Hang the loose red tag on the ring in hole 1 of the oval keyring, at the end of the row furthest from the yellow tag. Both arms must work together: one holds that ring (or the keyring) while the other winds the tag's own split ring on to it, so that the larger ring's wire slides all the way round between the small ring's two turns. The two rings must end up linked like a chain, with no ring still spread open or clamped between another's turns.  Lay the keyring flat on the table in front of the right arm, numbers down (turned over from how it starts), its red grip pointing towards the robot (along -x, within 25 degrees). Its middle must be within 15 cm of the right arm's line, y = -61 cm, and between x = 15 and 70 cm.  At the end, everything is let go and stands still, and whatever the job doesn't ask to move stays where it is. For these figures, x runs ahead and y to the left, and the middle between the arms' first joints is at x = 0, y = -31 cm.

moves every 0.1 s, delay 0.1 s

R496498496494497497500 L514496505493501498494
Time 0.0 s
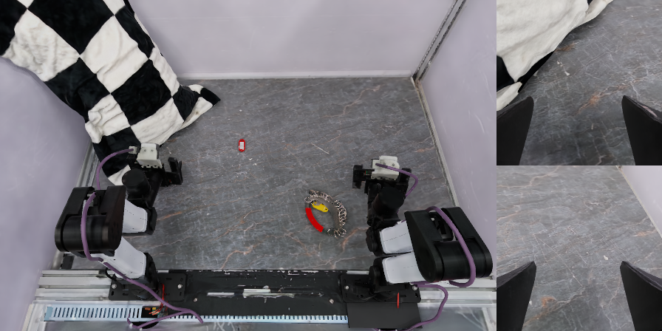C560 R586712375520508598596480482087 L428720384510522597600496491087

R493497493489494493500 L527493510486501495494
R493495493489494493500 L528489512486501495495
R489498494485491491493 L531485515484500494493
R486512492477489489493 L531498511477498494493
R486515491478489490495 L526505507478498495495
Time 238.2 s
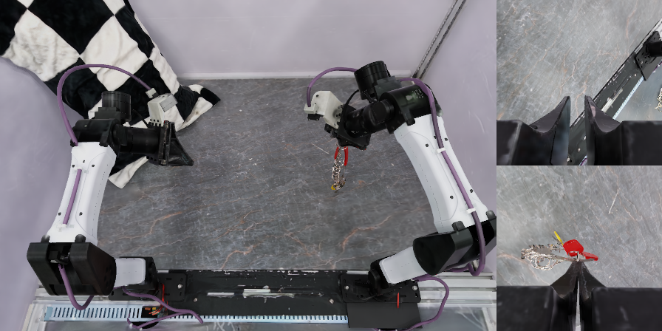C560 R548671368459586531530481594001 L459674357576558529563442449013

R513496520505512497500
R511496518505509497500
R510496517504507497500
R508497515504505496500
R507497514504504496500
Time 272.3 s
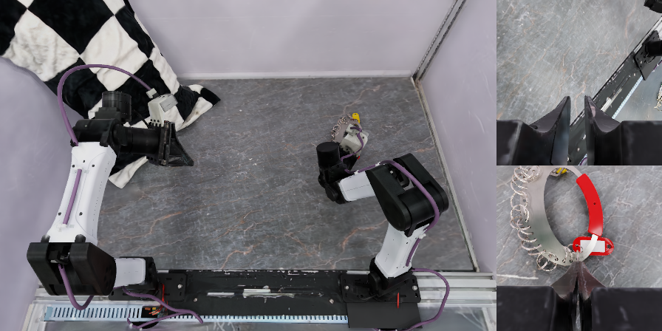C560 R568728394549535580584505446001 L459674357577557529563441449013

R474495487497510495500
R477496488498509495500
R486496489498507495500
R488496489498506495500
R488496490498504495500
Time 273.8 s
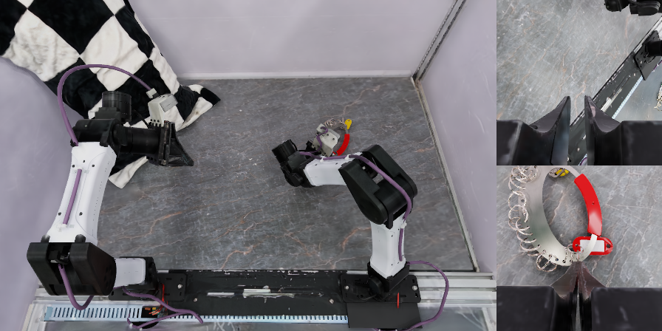C560 R553728393564533570574501432001 L459674357577557529563441449013

R488497494498496500500
R488497494497496499500
R488497494497496499500
R488497494497496499500
R488497494497496499500
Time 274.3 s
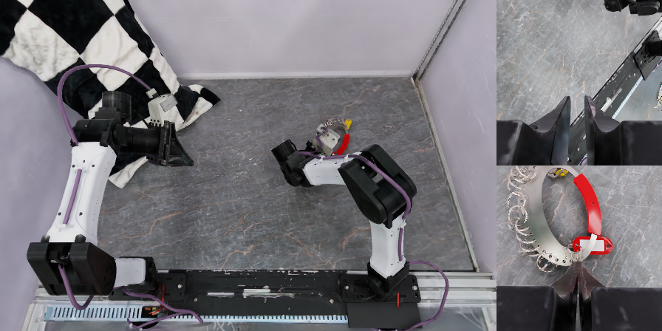C560 R553728393564533569573502432001 L459674357577557529563441449013

R488497494497495499500
R488497494497495499500
R488497494497495499500
R488497494497495499500
R490498495497496499500
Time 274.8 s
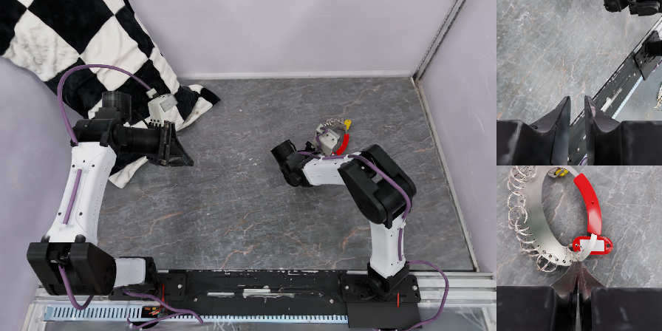C560 R553728393564533570573502432001 L459674357577557529563441449013

R492498496497497499500
R493497496498497499500
R494497496498497500500
R496497498
R498497499
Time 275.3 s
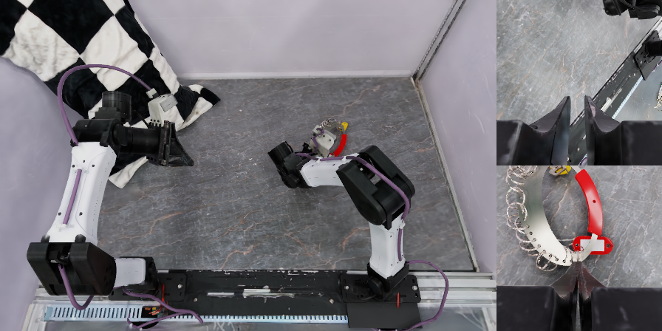C560 R551728392563533571575500434001 L459674357577557529563441449013

R498497499
R498497499
R498497499
R498497499
R498497499
R498497499
R498497499
R498497499
R498497499
R504491500498498502500
R510484501496498503500
R519480501495497505500
R528476503496498505500
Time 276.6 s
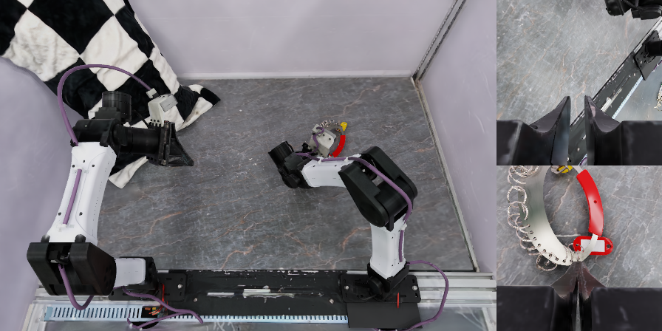C560 R550728391559538571577498437001 L459674357577557529563441449013

R541476504498499503500
R549475506500500501500
R554474509503500500500
R556474511504500500500
R556474512506499499500
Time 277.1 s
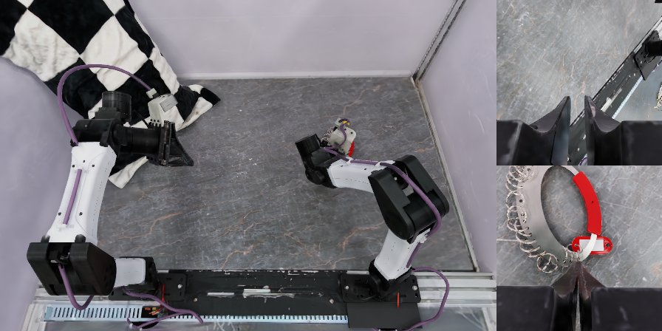C560 R562727389551553568582496442001 L459674357577557529563441449013

R554473512507499499500
R540473512509500498500
R537473511509501497500
R535474511509501496500
R538473510510502496500
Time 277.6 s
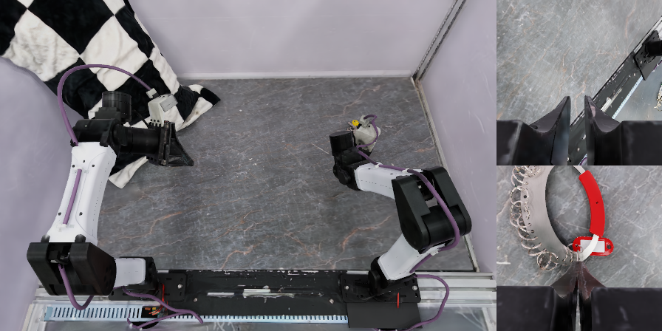C560 R575727389543558569586498448001 L459674357577557529563441449013

R535474510510505496500
R533473509510505495500
R530474509510506495500
R532474508510506495500
R533474508510507495500
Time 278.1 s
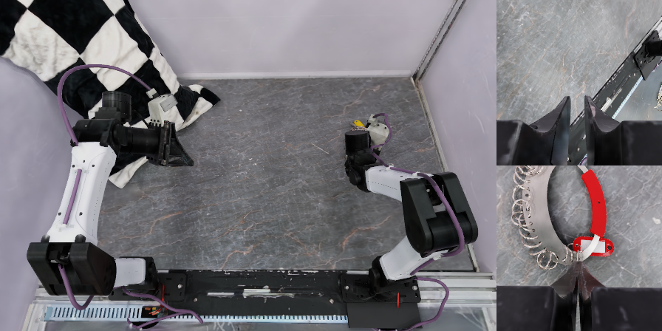C560 R580727390538560571588499453001 L459674357577557529563441449013

R532474507510508494500
R531474507510508494500
R532474507510508494500
R531474506510509494500
R529474506510509494500
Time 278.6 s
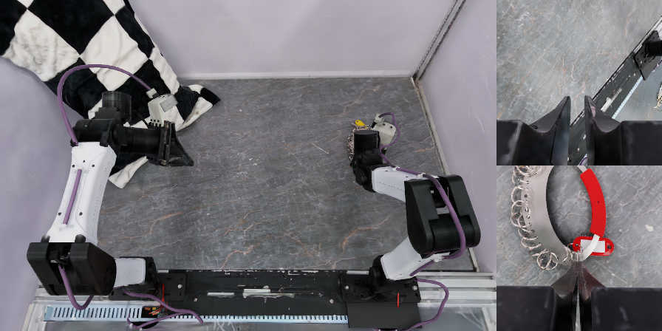C560 R583727390535560571589500455001 L459674357577557529563441449013

R526474506510509493500
R525474506510510493500
R525474506510510493500
R525474506511511493500
R523474507510510494500
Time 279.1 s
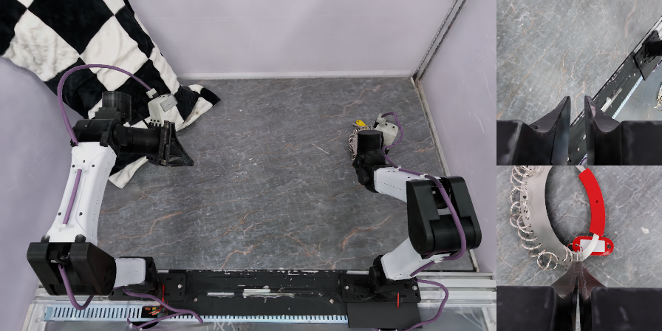C560 R585727390535560571590500456001 L459674357577557529563441449013

R519475508510509494500
R514477509510508495500
R510482508508506496500
R507488506505505497500
R504493504503503498500
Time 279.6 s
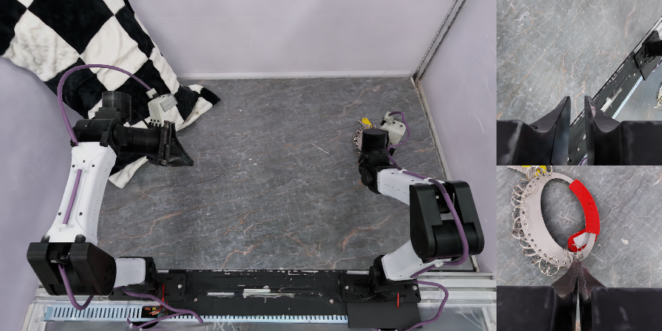C560 R590722391543554573586500450001 L459674357577557529563441449013

R501496503
R499498502
R498499502
R498500502
R498500502
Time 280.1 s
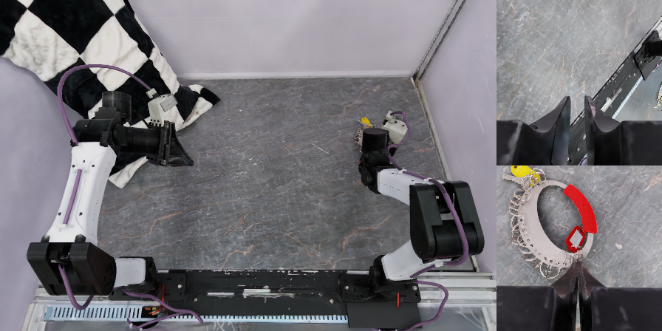C560 R591721391546551573585499447001 L459674357577557529563441449013

R498500502
hold
R499502500
R499502499
R499503499
R499503499
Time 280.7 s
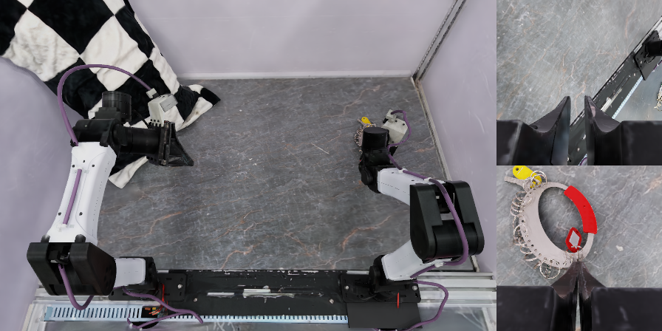C560 R591720392546551573585499447001 L459674357577557529563441449013

R490499500498504502500
R481496501497509502500
R473494502496514502500
R472498498495517502500
R477508491492520501500
R482513485490521500500
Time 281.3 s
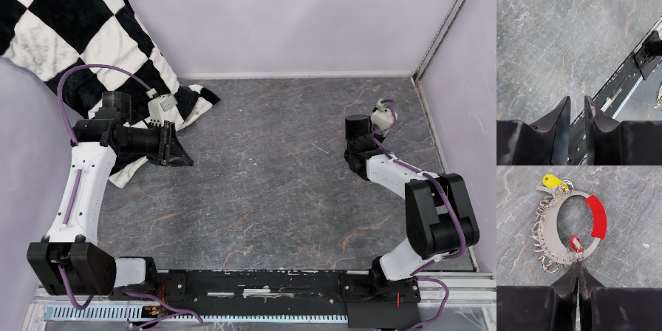C560 R582714397548550572582505443001 L459674357577557529563441449013

R482514484490522500500
R482513484490521499500
R482512483490521499500
R483512482490521498500
R485512480491519496500
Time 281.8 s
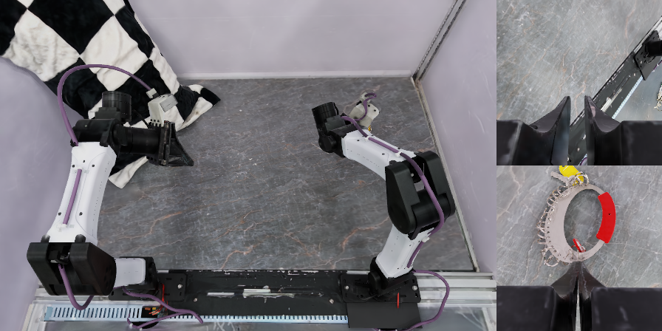C560 R568714399558557558567507426001 L459674357577557529563441449013

R486512480491517495500
R497511478491512493500
R499509479492511493500
R500507481492510493500
R497505485493509493500
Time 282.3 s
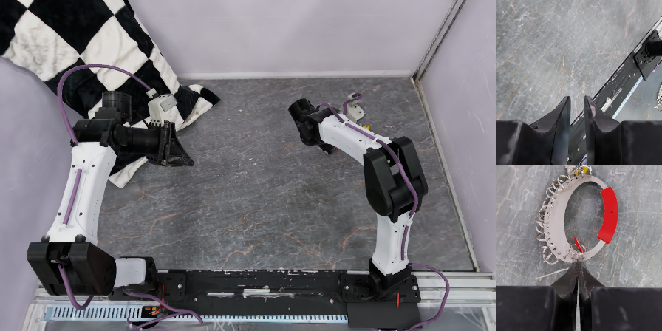C560 R560716399564561546554507416001 L459674357577557529563441449013

R499506485493506492500
R502507482493504491500
R504506483493504491500
R503504486493504492500
R501504488494504492500
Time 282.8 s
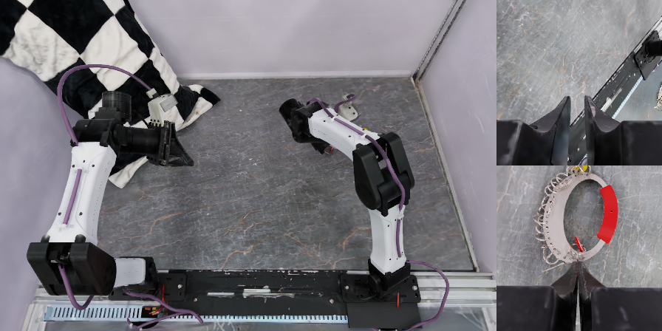C560 R555717399566562541548507412001 L459674357577557529563441449013

R501505487493503492500
R502506486493503491500
R504505485492502491500
R507505485492501491500
R509504485492500491500
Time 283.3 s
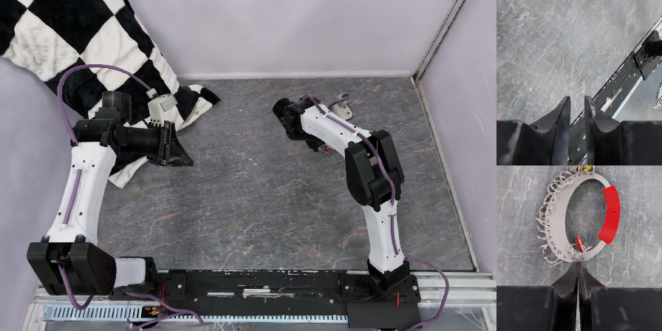C560 R552717400568562539544508410001 L459674357577557529563441449013

R509503485493500491500
R509504486493499492500
R509504487493499492500
R508504488494499492500
R508504489494499493500
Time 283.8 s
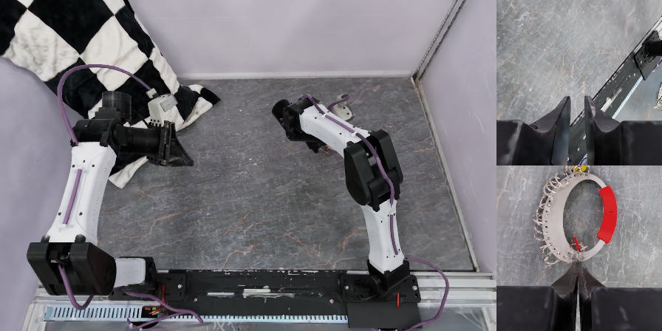C560 R553717398569562537544505410001 L459674357577557529563441449013

R506502492496500495500
R505501495497500497500
R503500497
R501501499
hold
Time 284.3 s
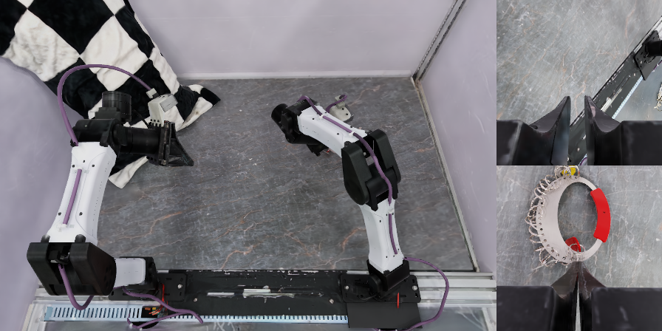C560 R555718396573559535544499410001 L459674357577557529563441449013

hold
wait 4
R497500506
R495500512
R492500518
R492498521
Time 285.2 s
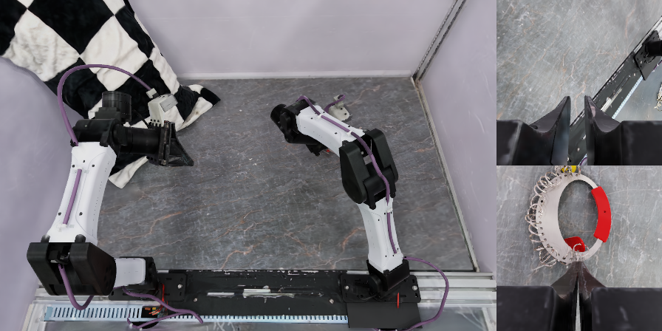C560 R554719397573559534544498410001 L459674357577557529563441449013

R494498520
R496498519
R497500518
R497501517
R497503513
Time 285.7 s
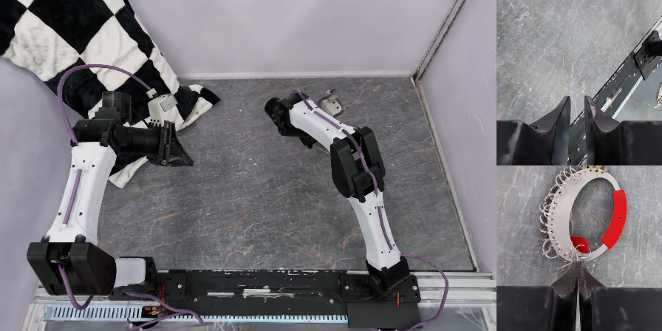C560 R549721405572559536544500410001 L459674357577557529563441449013

R498504510
R498505507
R497506505
R496507503
R496508502
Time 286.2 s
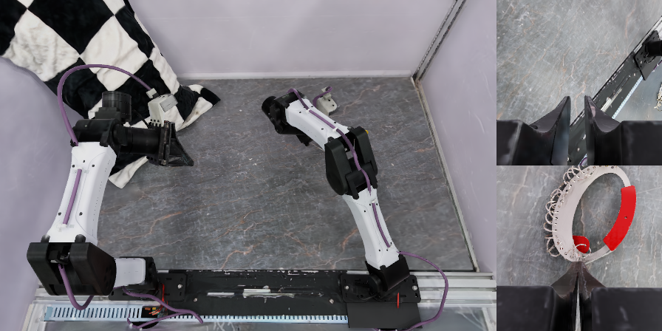C560 R548723408574557536545499411001 L459674357577557529563441449013

R495510502499501503500
R493512502499501504500
R493511502499501504500
R493510501498500505500
R492508500498500505500
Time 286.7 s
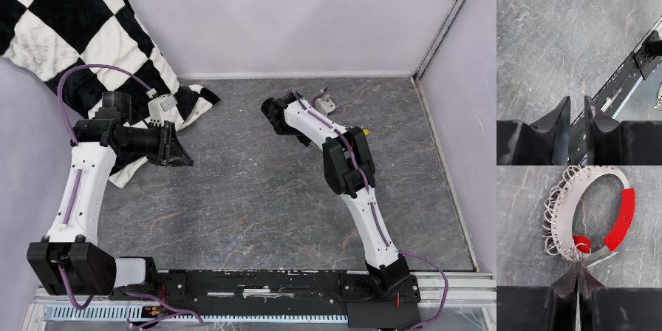C560 R549724409575556536544498410001 L459674357577557529563441449013

R492507500499500505500
R493507500499500505500
R492507500499500505500
R493507500499500505500
R493506500499500505500
R493506501499500505500
R495505501499500503500
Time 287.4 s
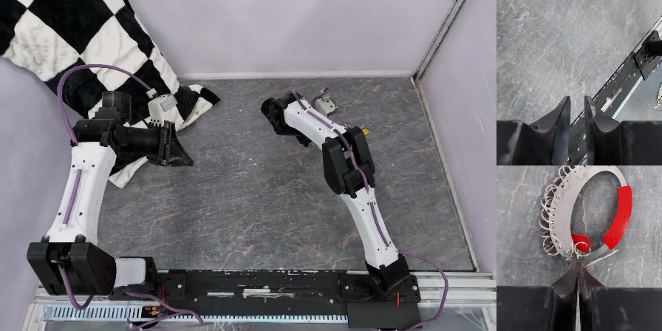C560 R548725409574557535544498410001 L459674357577557529563441449013

R497502501
R500498501
R501494501
R502494501
R502494501
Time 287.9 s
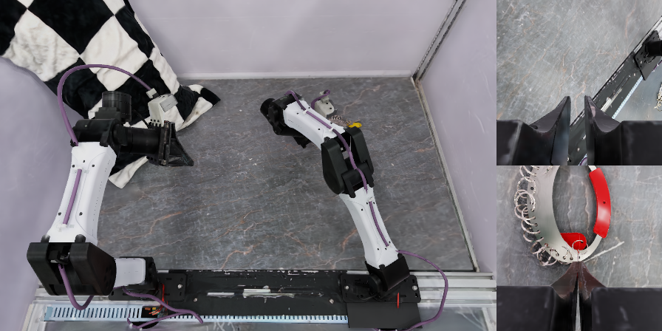C560 R547727409572561534544499410001 L459674357577557529563441449013

R502494500
R503495500
R503495500
R503495500
R503496500
R503496500501500498514
R503496500501500499514
R502496500500500499512
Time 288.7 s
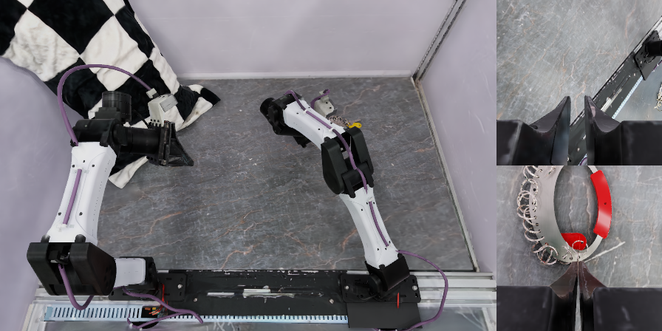C560 R546727409572560535544499410007 L459674357577557529563441449013

R502497499
R502497499
R501497500
R501498500
R498491499
R495483497
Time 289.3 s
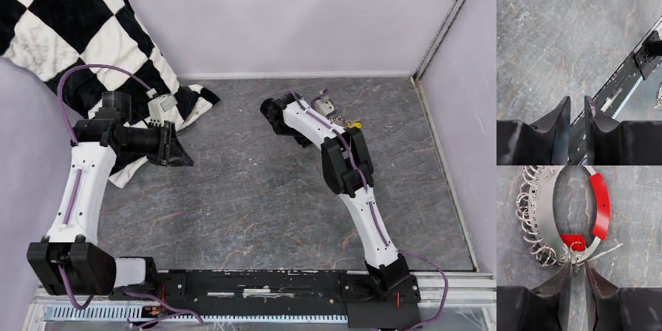C560 R547727409573560535544498410014 L459674357577557529563441449013

R496479497498501503500
R498479497495503506500
R506487496490504511506
R512496494486505516506
R519510492481505519508
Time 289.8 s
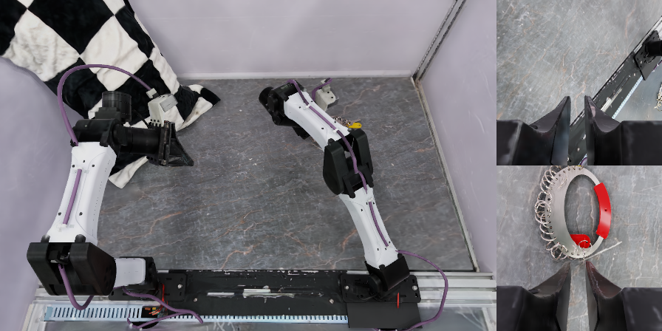C560 R545717410570563535544500410017 L459674357577557529563441449013

R521512493480505521500
R518509495482504524507
R512510495484502526505
R509514494485500527507
R508513496487499528500
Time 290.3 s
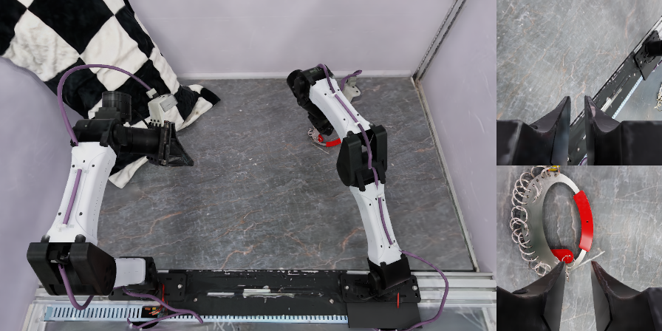C560 R556718409557580517539491408027 L459674357577557529563441449013

R506511498491498528507
R503507501495498527505
R499503503498497525500
R496498507502497523505
R494498508503497520500
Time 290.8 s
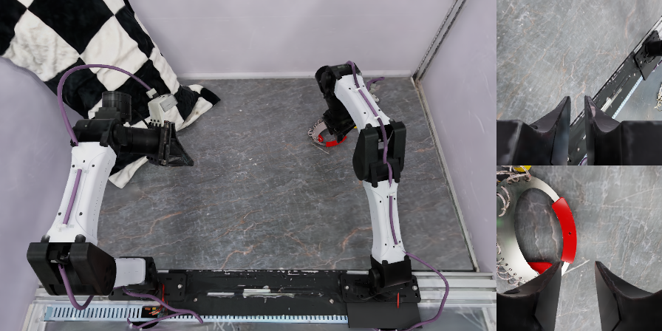C560 R563724407537593503541487410035 L459674357577557529563441449013

R495498507504498519500
R496499508504499518500
R498499508504499517500
R497496509505499515500
R494494509505500512500
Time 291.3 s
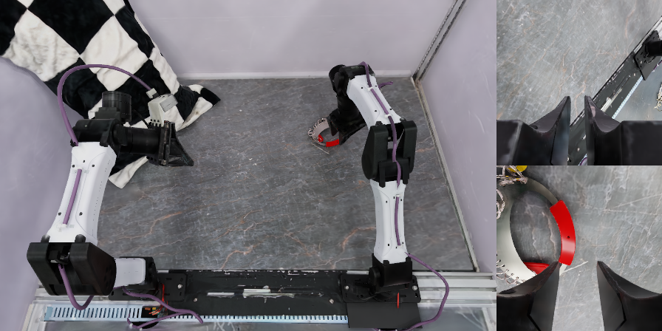C560 R565726407524597502544491411039 L459674357577557529563441449013

R492492508505500510500
R491491508505500508500
R492491507505500507500
R492491508505501507500
R493492507505501506500
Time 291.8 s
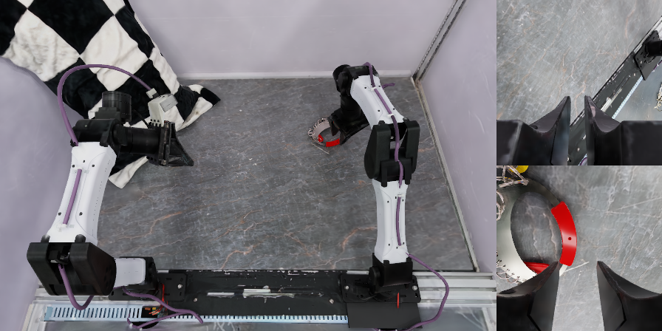C560 R565726408520598502545493411039 L459674357577557529563441449013

R496495504503501505500
R499499502501501503500
R501502500
R501504499
R501504499
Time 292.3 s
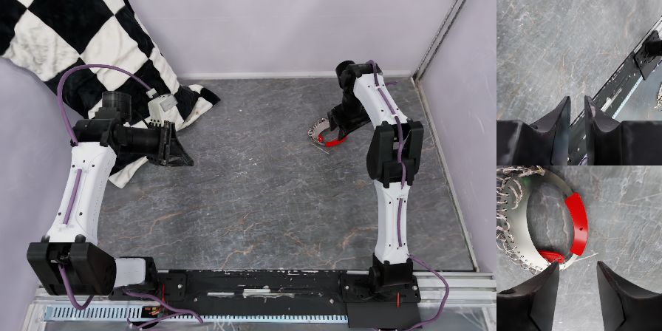C560 R563723409514599506544499410039 L459674357577557529563441449013

R500504499
R500503499
R500503499
R500503499
R500503499
R500503500
R502513500500499499500
R503522501
R503523500
R504520503501498499494
R504517506502498499494
R505519505501497499495
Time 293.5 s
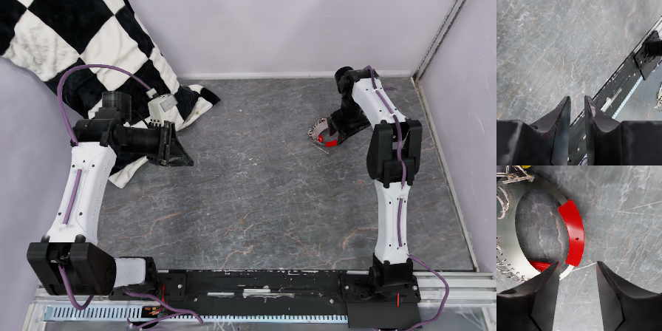C560 R563729408514599505545498411036 L459674357577557529563441449013

R505516503
R505516502
R506517501
R505519500
R506519500
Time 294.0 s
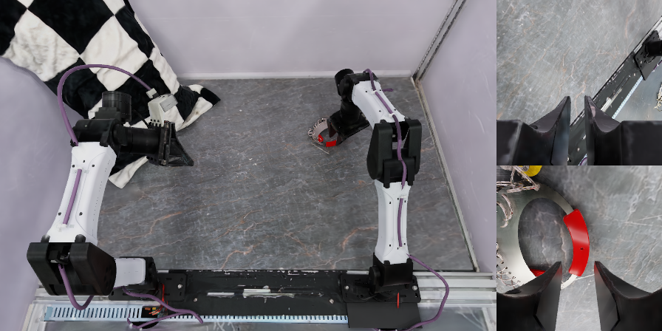C560 R564732410514599507546500411033 L459674357577557529563441449013

R505521500
R505520499
R505518499
R504515498
R504514498
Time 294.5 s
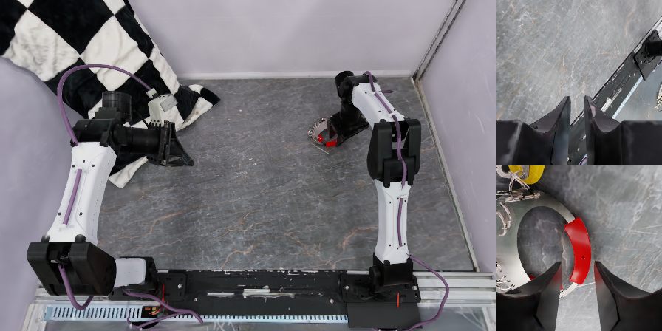C560 R564734410514599508546501411033 L459674357577557529563441449013

R504513497
R504513497
R504512497
R503508498
R503506499
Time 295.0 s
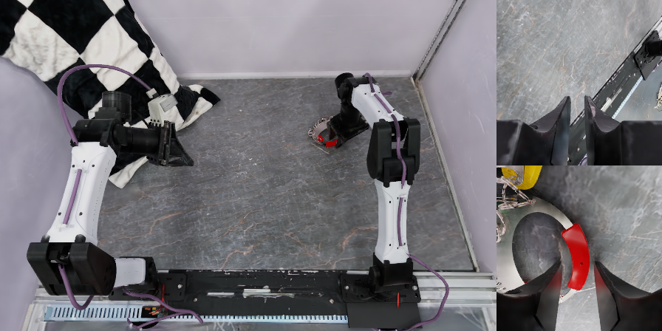C560 R564736410514599507547500412033 L459674357577557529563441449013

R503506499
R503506499
R503506499
R503506499
R503506499
R503506499
R503506499
R503506499
R503506499
R501504499499500499490
R500501499499500499490
R500501499499501499478
R499502499500501499484
R499502499500501499489
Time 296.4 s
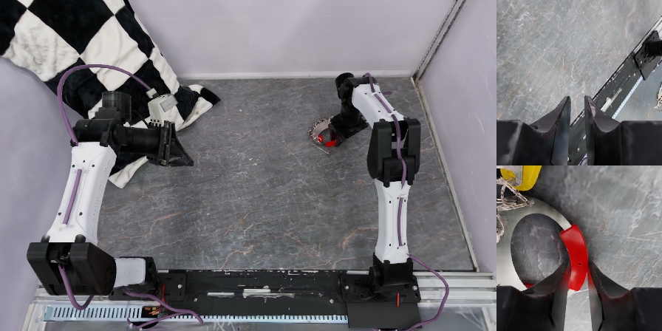C560 R565736410514599507547499412019 L459674357577557529563441449013

R499502499499501500491
R499502499500501500491
R499501499500501500491
R499502499
hold
R499502499
R499502499
hold
R499502499
hold
R499502499
R499502499
hold
R499502499
hold
R499502499
R499501498499505500490
R498500497499509500490
R497500497499513500490
R497500496499516500490
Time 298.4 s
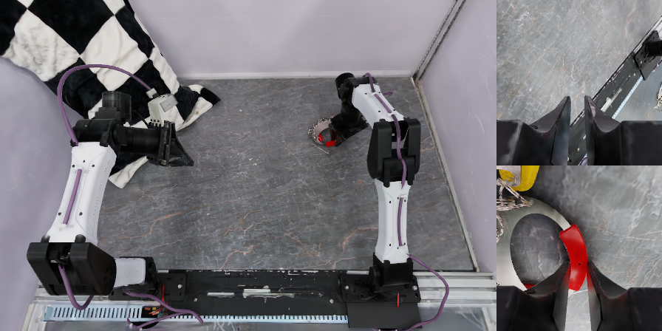C560 R565736410514599506545499410018 L459674357577557529563441449013

R496499495499517500490
R496499495499518500490
R495499495499518500490
R495499495499518500490
R495499495499518500490
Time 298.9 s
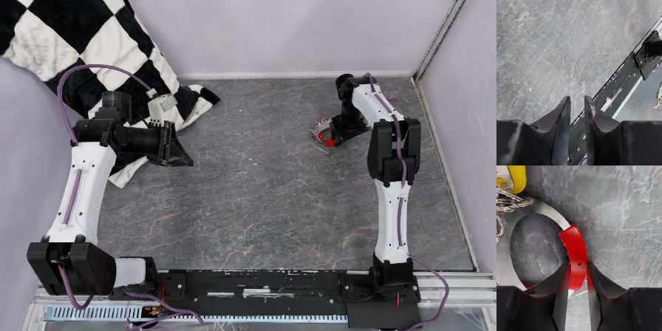C560 R565736409515599504528499404018 L459674357577557529563441449013

R495499494499518499490
R494499494499517499490
R494499494499517499490
R494499494499517499490
R493499494499517499490
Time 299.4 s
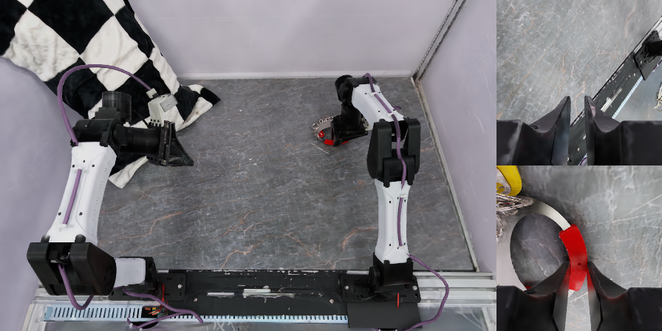C560 R564736409516599500509499400018 L459674357577557529563441449013

R494499495499513499490
R494499495499509499490
R494499496499505499490
R494499496500503499490
R495499497
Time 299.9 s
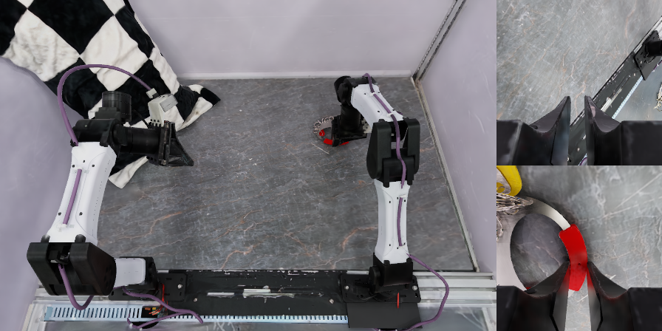C560 R564736408516599498498499400018 L459674357577557529563441449013

R495499497
R495499496
R495499496
R495499496
R495499496
R495499496
R495499496
R495499496
R495499496499501500514
R495499496499501500514
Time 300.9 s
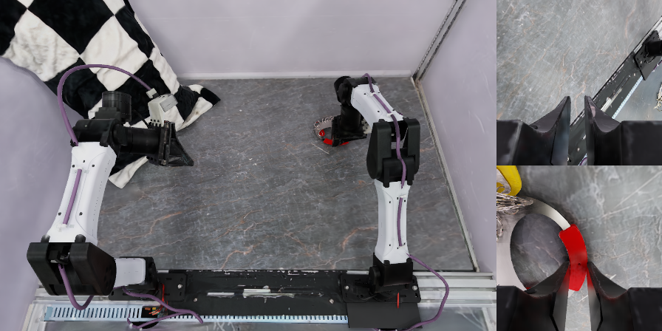C560 R564736408516599498497499400018 L459674357577557529563441449013

R495499496499501500513
R495499500
R495499501
R495500501
R495499501
R494490501
R493481501
R489472502502495497500
R486464503503490495500
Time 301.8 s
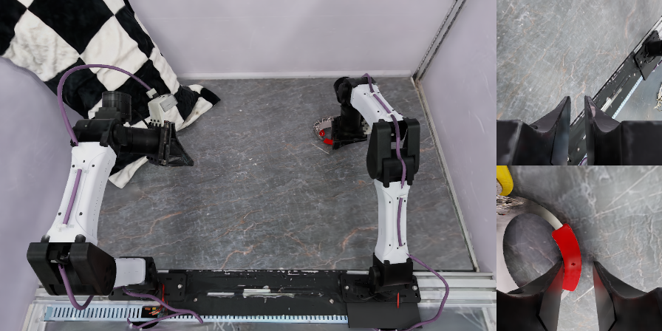C560 R564735407517599497497497400031 L459674357577557529563441449013

R481458501502484492500
R479458497501480491500
R480458493499478490500
R482461491498477490500
R489470491498483492500
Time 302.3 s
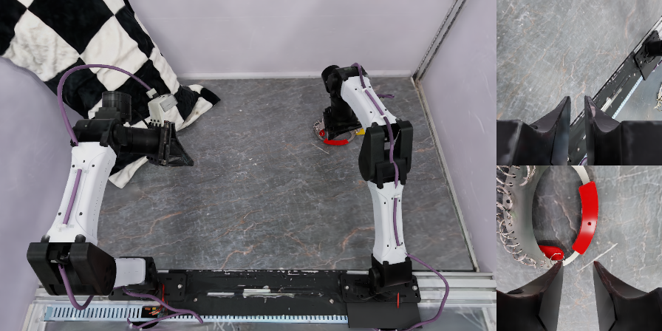C560 R558724410524597506514502401031 L459674357577557529563441449013

R495478490497489494500
R499485490497494496500
R500486493498497498500
R498486495
R497485496
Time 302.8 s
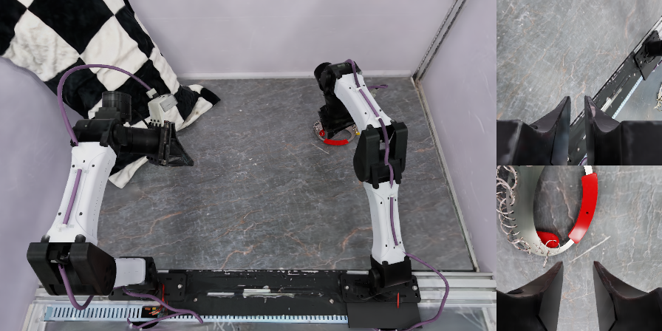C560 R556721409529596506524499403031 L459674357577557529563441449013

R497487497
R497491496
R497494497
R498495499
R499495501
